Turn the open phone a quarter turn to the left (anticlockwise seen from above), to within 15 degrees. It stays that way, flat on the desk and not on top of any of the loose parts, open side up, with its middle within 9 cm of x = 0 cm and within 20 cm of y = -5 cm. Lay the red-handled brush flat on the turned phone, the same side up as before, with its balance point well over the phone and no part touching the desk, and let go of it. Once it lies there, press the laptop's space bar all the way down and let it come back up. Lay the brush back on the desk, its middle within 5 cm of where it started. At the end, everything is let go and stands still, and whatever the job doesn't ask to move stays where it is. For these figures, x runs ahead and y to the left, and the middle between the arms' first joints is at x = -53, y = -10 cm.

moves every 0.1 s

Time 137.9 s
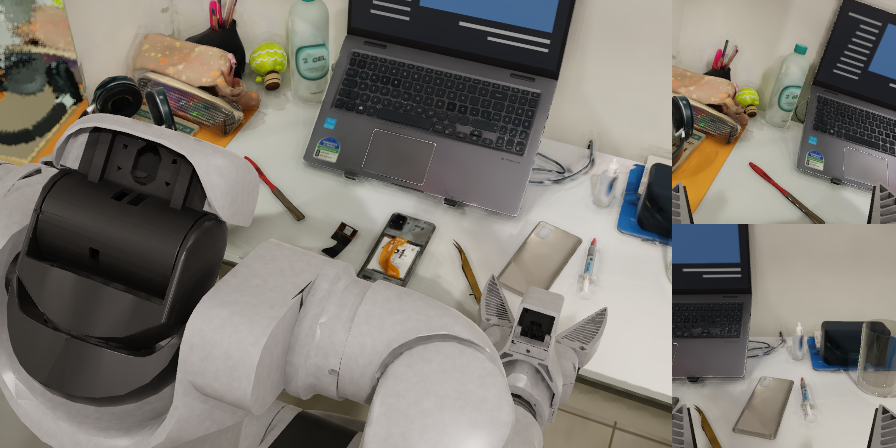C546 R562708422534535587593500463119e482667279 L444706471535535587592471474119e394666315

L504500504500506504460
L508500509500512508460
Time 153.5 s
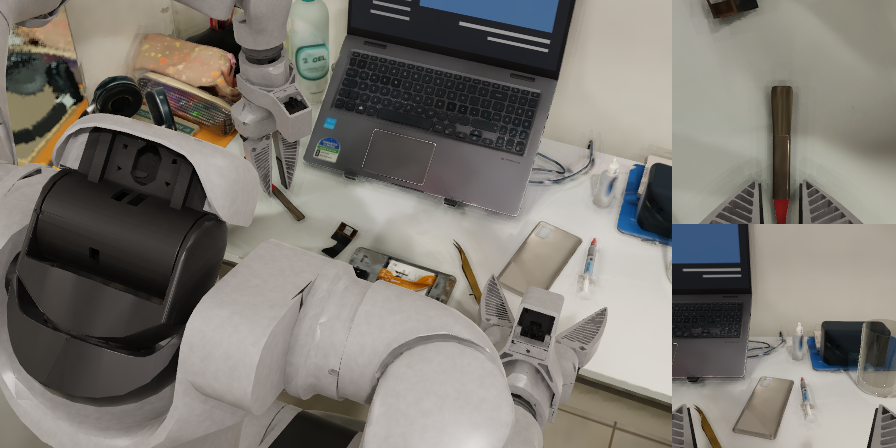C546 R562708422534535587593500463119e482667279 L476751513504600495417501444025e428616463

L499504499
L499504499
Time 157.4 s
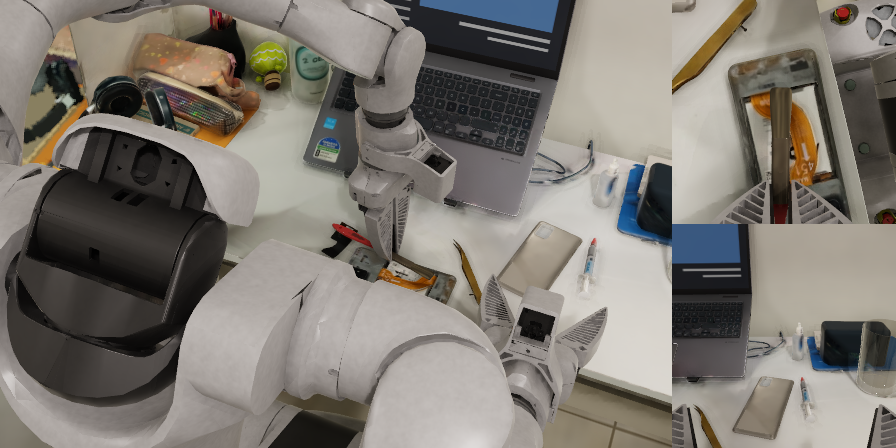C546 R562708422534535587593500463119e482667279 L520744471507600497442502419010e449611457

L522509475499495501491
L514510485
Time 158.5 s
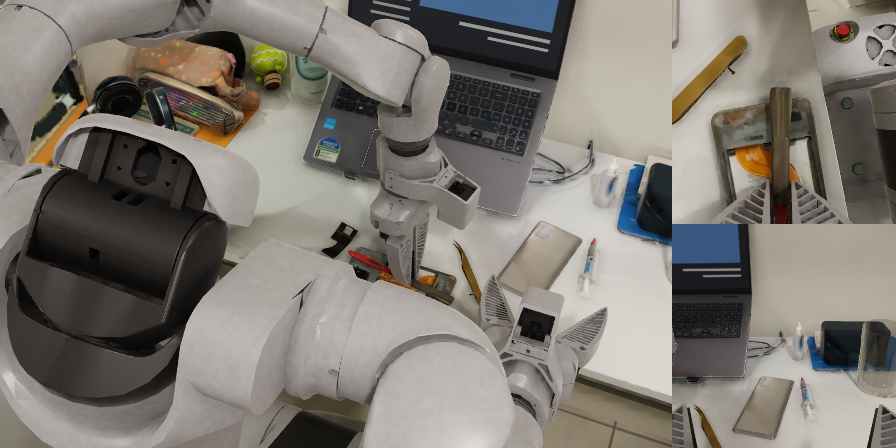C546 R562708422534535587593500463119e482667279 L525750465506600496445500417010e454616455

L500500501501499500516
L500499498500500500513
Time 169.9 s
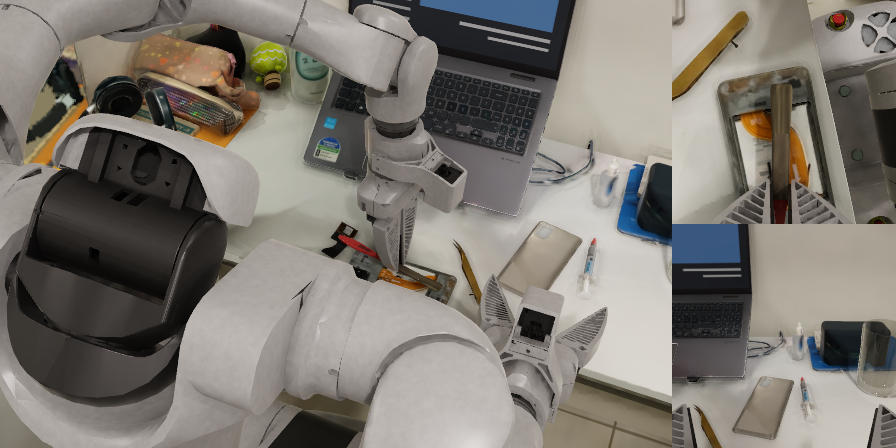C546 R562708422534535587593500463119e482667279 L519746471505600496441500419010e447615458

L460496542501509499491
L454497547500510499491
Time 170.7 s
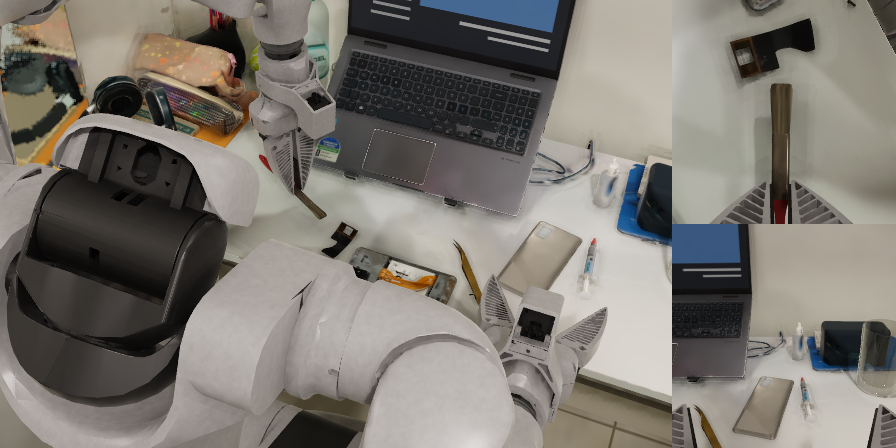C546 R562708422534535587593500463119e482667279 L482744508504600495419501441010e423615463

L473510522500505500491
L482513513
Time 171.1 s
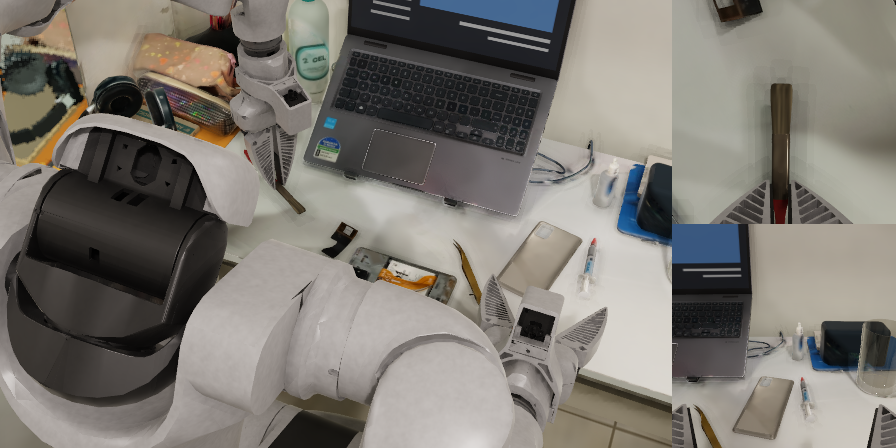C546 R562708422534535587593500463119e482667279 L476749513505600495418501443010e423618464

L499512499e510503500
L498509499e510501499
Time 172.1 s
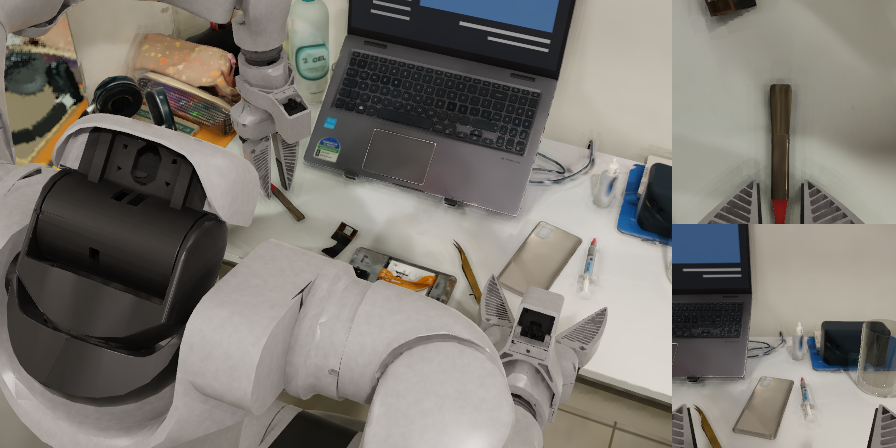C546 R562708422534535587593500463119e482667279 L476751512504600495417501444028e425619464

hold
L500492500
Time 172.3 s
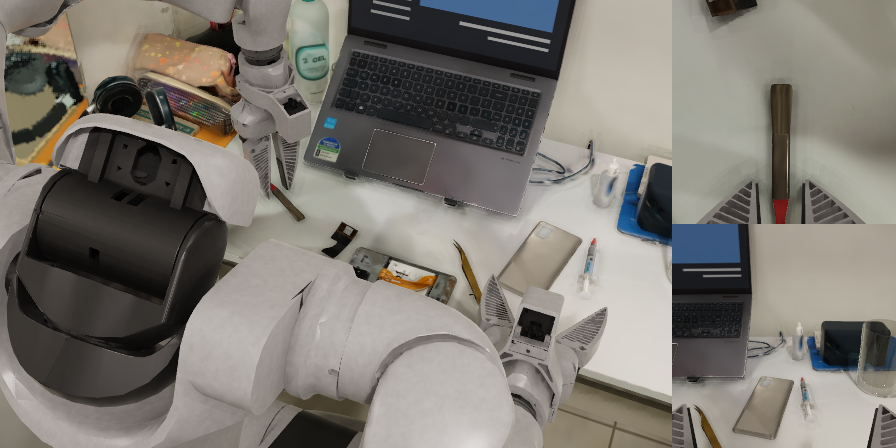C546 R562708422534535587593500463119e482667279 L476751512504600495417501444028e425618464

L500484500e501487498
L499470500e495477497
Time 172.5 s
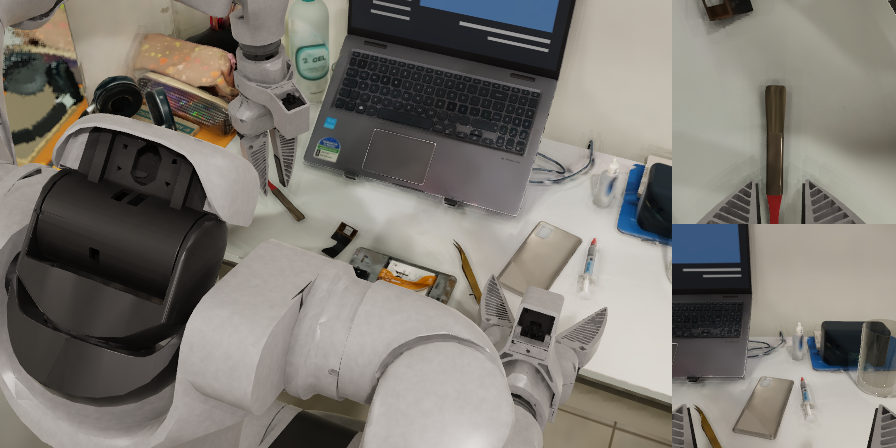C546 R562708422534535587593500463119e482667279 L475749512504600494418500443028e425617463

L501457500
L498455496
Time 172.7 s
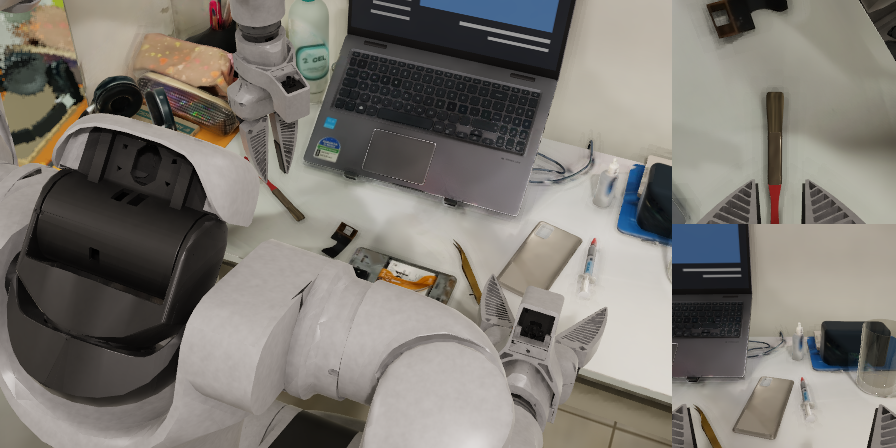C546 R562708422534535587593500463119e482667279 L475739511504600495417500444028e422610462

L496458492
L496472493
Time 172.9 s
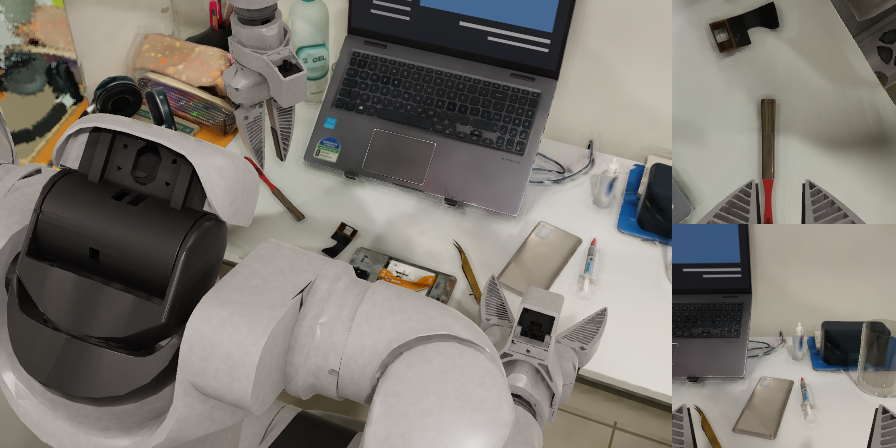C546 R562708422534535587593500463119e482667279 L475732509504600495417500444028e419605461

L497484495
L497494497e500490497
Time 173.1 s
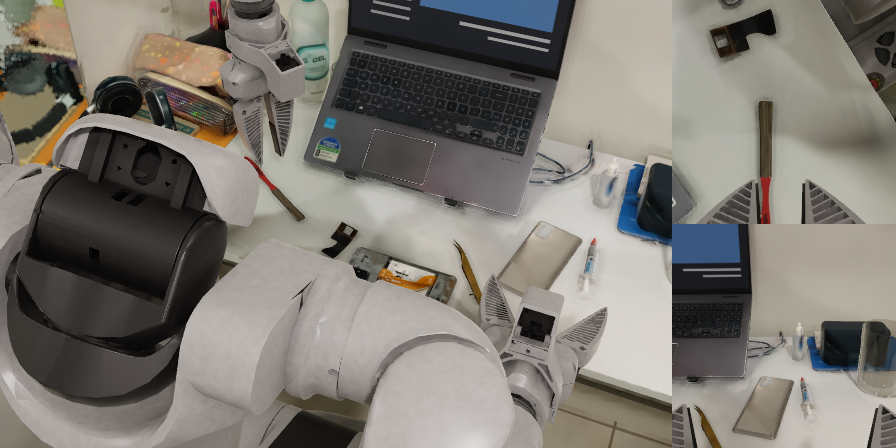C546 R562708422534535587593500463119e482667279 L474730508504600495418500443028e417602461

L498497499e503494498
L503496501
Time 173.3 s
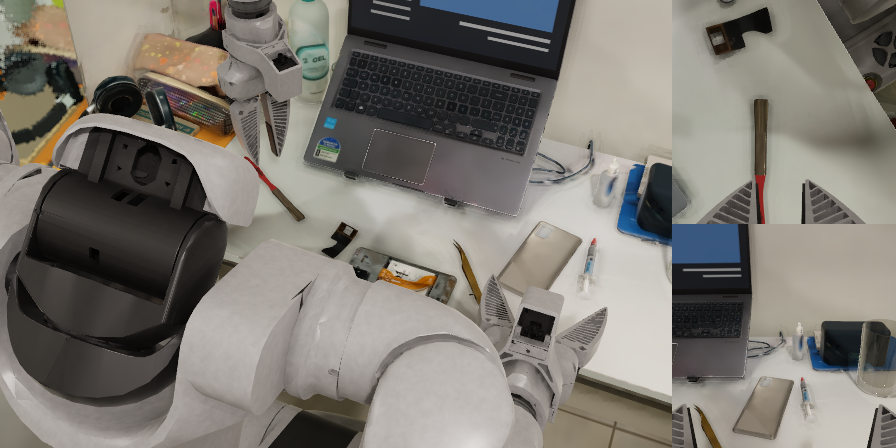C546 R562708422534535587593500463119e482667279 L473730508504600495418500443028e418601460

L503498500
L502499500
L502499500
L502499500
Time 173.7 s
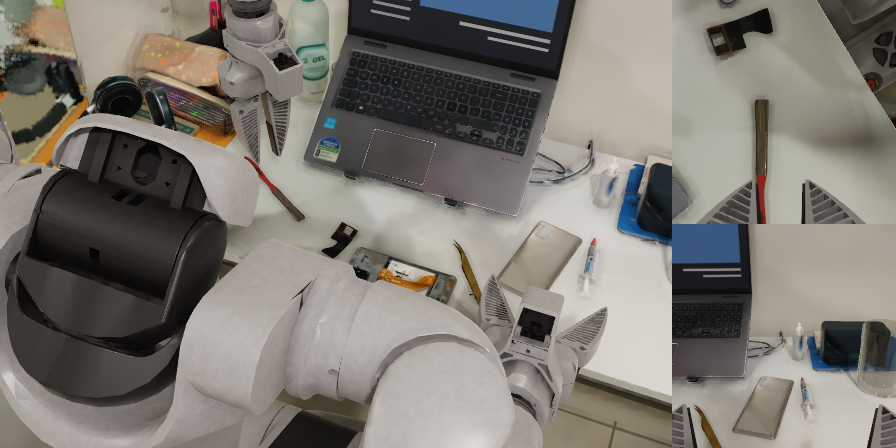C546 R562708422534535587593500463119e482667279 L473729508504600495418500443028e418601460

L502499500
hold
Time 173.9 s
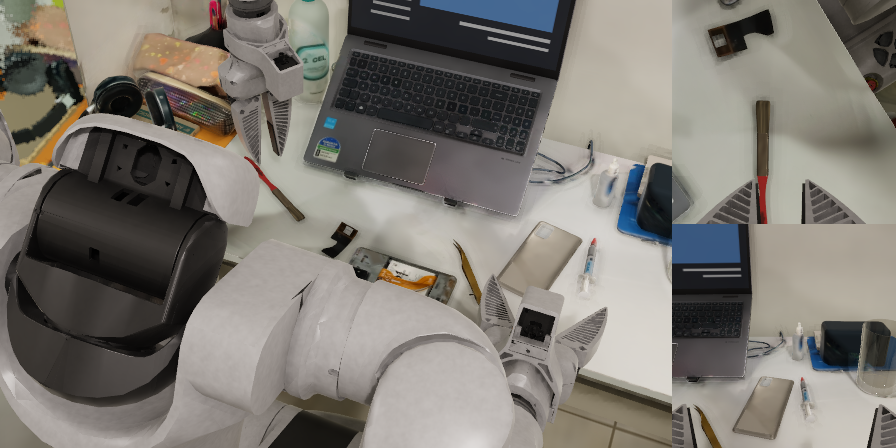C546 R562708422534535587593500463119e482667279 L474729508504600495418500443028e418601460

hold
hold
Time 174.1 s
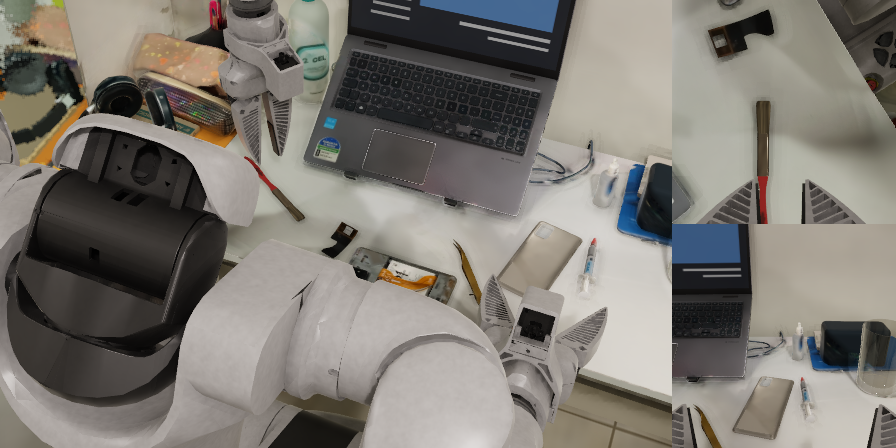C546 R562708422534535587593500463119e482667279 L474729508504600495418500443028e418601460

hold
hold
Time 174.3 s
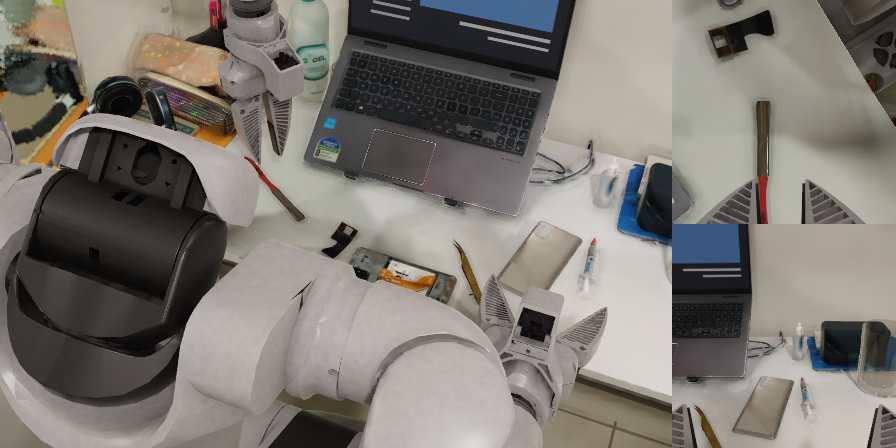C546 R562708422534535587593500463119e482667279 L474729508504600495418500443028e418601460

hold
hold
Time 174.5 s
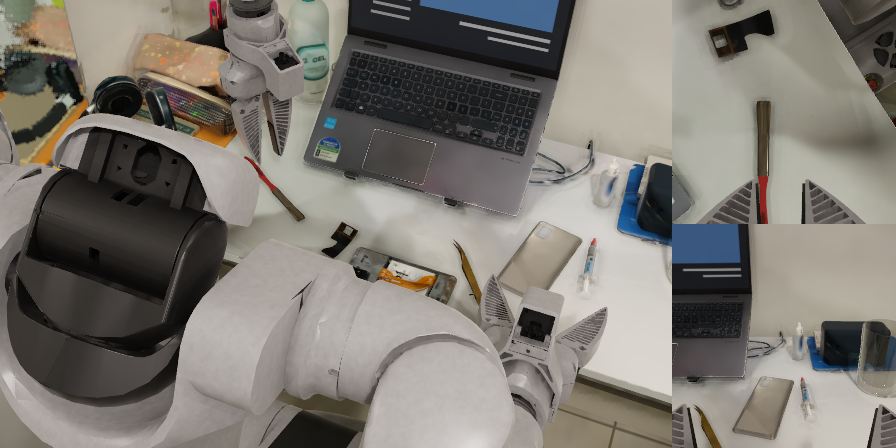C546 R562708422534535587593500463119e482667279 L474729508504600495418500443028e418601460

hold
hold
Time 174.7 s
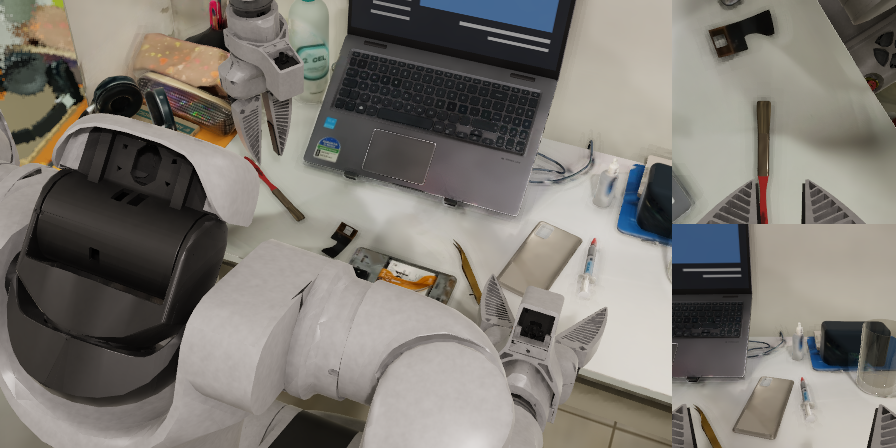C546 R562708422534535587593500463119e482667279 L474729508504600495418501443028e418601460

hold
hold
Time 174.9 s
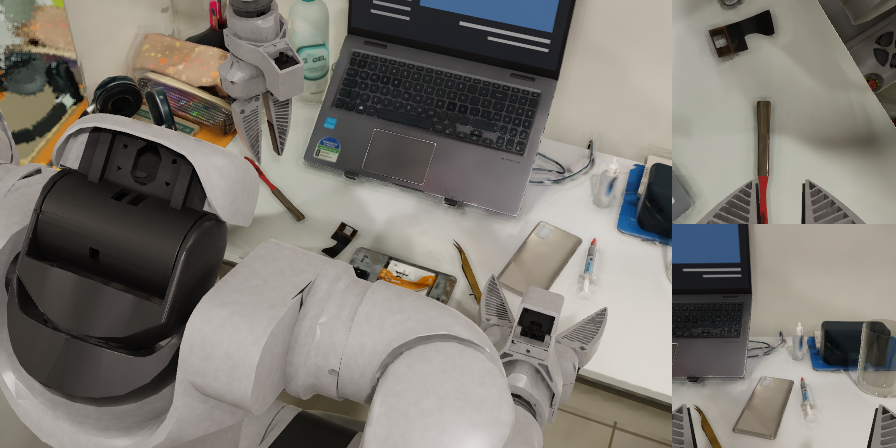C546 R562708422534535587593500463119e482667279 L474729508504600495418501443028e418601460

done
